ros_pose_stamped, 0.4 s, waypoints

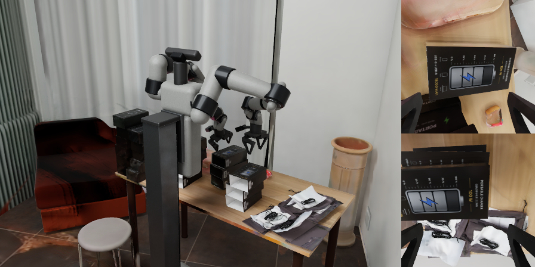R 300 -190 277, -2 -1 -100, 100 -3 -2, 89. L 463 128 162, 36 5 -93, 92 -20 34, 89. Camera -1144 -1067 969, 72 61 -34, 65 -76 0
right_pose: {position: {x: 0.2995, y: -0.1901, z: 0.2772}, orientation: {x: -0.717, y: -0.697, z: 0.010, w: 0.002}}
right_gripper: {position: 0.0891}
left_pose: {position: {x: 0.4634, y: 0.1283, z: 0.1621}, orientation: {x: 0.759, y: 0.625, z: 0.156, w: 0.098}}
left_gripper: {position: 0.0895}

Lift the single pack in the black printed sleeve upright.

right_pose: {position: {x: 0.2995, y: -0.1881, z: 0.2782}, orientation: {x: -0.717, y: -0.697, z: 0.010, w: 0.002}}
left_pose: {position: {x: 0.4596, y: 0.1220, z: 0.1398}, orientation: {x: 0.759, y: 0.626, z: 0.146, w: 0.102}}
left_gripper: {position: 0.0893}
